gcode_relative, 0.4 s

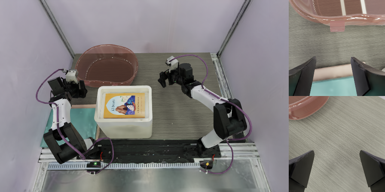R 418 -111 164, 72 57 -39, 62 -79 0, 89. L 337 399 153, 80 -11 -58, -14 -99 0, 62. Camera -172 7 948, 50 1 -87, -1 -100 -2

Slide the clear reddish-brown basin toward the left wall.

T1 G91 G1 X0.0 Y0.0 Z0.0 A0.0 B0.0 C0.0 S89.0
T2 G91 G1 X-0.2 Y0.8 Z-0.9 A0.0 B0.0 C0.0 S61.9
